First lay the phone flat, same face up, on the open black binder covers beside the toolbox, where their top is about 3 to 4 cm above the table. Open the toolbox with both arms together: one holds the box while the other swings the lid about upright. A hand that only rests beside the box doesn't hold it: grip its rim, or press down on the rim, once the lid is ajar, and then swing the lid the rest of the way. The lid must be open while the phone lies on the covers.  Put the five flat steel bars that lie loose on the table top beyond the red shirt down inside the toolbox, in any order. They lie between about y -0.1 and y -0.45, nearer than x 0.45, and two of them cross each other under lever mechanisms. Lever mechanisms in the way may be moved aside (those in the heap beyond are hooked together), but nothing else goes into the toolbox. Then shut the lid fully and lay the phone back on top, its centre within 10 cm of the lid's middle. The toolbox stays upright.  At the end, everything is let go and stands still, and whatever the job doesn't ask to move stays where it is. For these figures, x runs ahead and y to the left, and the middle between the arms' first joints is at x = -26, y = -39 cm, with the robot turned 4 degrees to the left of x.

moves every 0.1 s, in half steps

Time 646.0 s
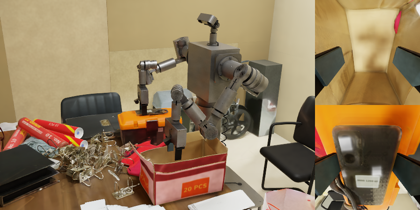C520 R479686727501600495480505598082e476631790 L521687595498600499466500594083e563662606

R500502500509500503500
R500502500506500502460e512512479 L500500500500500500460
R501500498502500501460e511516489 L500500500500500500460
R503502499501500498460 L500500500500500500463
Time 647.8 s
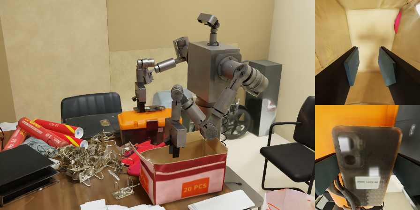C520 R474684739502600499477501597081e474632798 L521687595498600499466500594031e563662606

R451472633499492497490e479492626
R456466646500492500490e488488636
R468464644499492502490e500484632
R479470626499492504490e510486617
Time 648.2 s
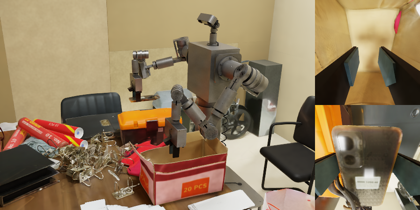C520 R466677768502600499469502595081e472630824 L521687595498600499466500594031e563662606

R488476602500494504490e515486593
R495486560e511490551
R498492523e505496521
R499498504
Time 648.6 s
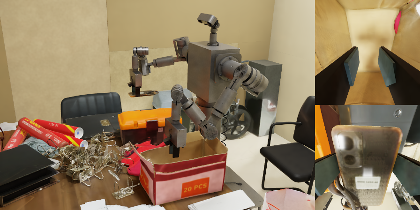C520 R465674780501600500468500595081e474628836 L521687595498600499466500594031e563662606

hold
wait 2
R499506497e500500500
R496522492e499498502
R494544487501502503490e500496504
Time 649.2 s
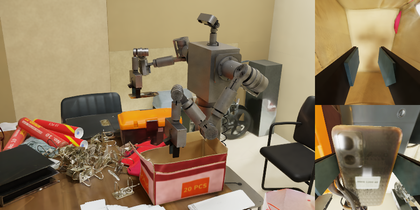C520 R465676778501600499467501594081e474628836 L521687595498600499466500594031e563662606

R492562486e502494507
R493580491501502503490e503494510
R493594497e502494511
R497602507e502496511
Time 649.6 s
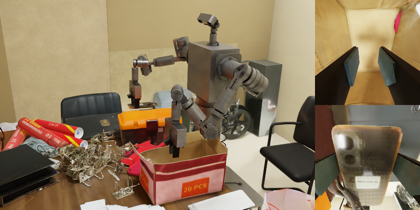C520 R463696775499600499468500595081e474626838 L521687595498600499466500594031e563662606

R502606518e504498512
R508604524e504498512
R514594531503498499490e503500510
R516578532501496496490e503502510
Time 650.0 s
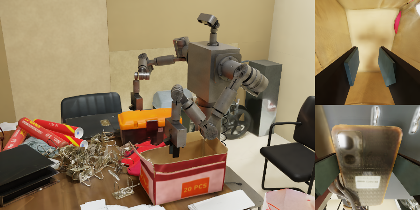C520 R466717780500600500467500594081e475626840 L521687595498600499466500594031e563662606

R514558526e504502508
R508534518e502502505
R505512508e501500503
R501502503
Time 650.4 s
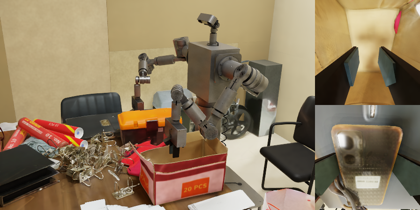C520 R467723783500600500467500594081e475627841 L521687595498600499466500594031e563662606

hold
hold
hold
R500500500500500500514
hold
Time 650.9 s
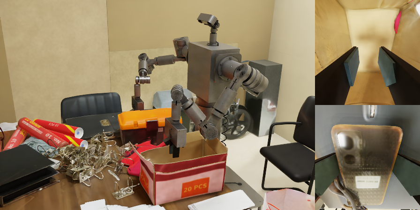C520 R467723783500600500467500594083e475626841 L521687595498600499466500594031e563662606

hold
hold
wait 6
R500488500e502498505
R501456503e505496515
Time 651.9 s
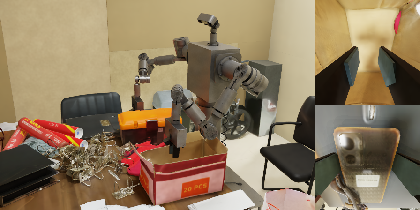C520 R467721783500600500467500594084e475626842 L521687595498600499466500594031e563662606

R500422506e509492527
R500400513499496502500e513490535
R501396522500494504500e515490535
R501412526500496504500e514492531
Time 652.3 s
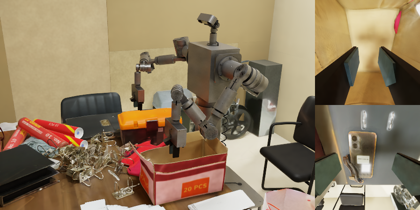C520 R467701787498600501464499593084e478624848 L521687595498600499466500594031e563662606

R499444519500496504500e509496521
R499480508e504498508
hold
hold
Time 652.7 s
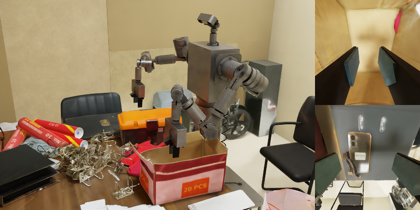C520 R466696789497600501463497593084e478624850 L521687595498600499466500594031e563662606

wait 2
R500496494e498500495
R499486474499502502500e489504479
R497474450497504503500e480510456
R500464430497504503500e475514435
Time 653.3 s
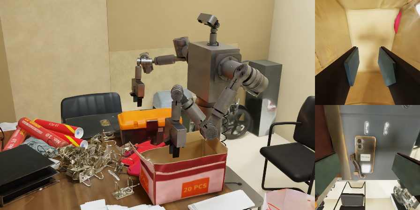C520 R466693784495600500465498594084e477625846 L521687595498600499466500594031e563662606

R507454411497506503500e472516415
R517444397495506502500e474516397
R530436392493506502500e480516386
R544434393492506499500e489516381
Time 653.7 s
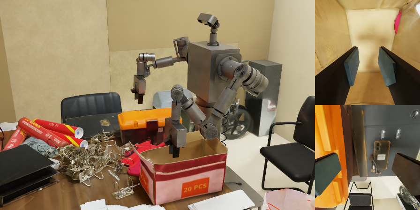C520 R471679761494600497471501596084e472629822 L521687595498600499466500594031e563662606

R556432395493506497500e498514373
R563434406493504495500e508512375
R567438418494504493500e519510381
R568444431495504492500e526508390
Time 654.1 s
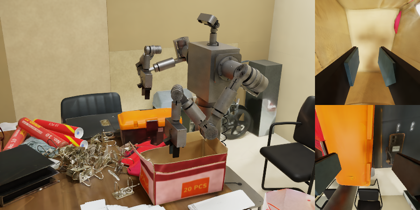C520 R482667745497600494476505597084e473631798 L521687595498600499466500594031e563662606

R563452445496500492500e529506404
R553462460498500493500e529502423
R542472473e523502444
R525484484e514502467
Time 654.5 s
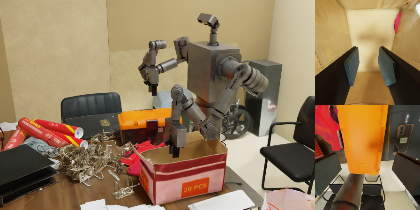C520 R494658736501600493477507597084e479632781 L521687595498600499466500594031e563662606

R509494493e507502488
hold
hold
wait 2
L491498501499506502500e497496497
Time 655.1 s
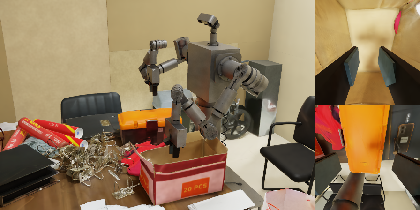C520 R494658736502600493477508597084e479632780 L521687596498600499467500594031e562661606

L467490509498520506500e491488490
L439478520498540512500e484474481
L417470533496558516500e477462470
L409466549496570516500e473450464
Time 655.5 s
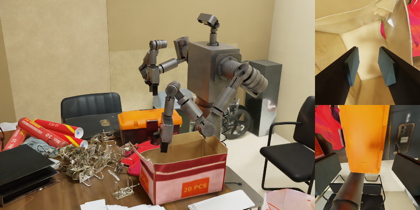C520 R494658736502600493477508597084e479632780 L506683602488599501502500600031e559655601

L408464564496578516500e470440461
L418468576497582514500e470430459
L435476583498584510500e473422458
L457484582502578507500e477420459
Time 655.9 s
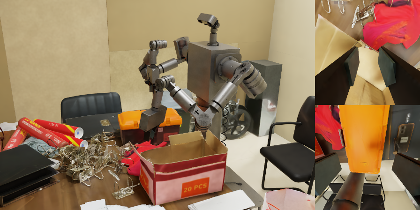C520 R494658736502600493477508597084e479632780 L490677620481598511561503579031e553640593

L473494573502570505500e482418461
L487502559505562504500e487414465
L495506541506552500500e492418469
L499508525506540500500e495422475
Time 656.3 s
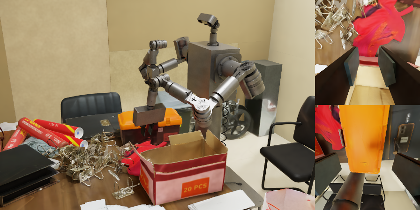C520 R494658736502600493477508597084e479632780 L487678634487596524590501544031e550623586

L501508513507528503500e499430478
L496504499507520505500e503438480
L493504491505512504500e502450488
L493502491503506503500e503460493
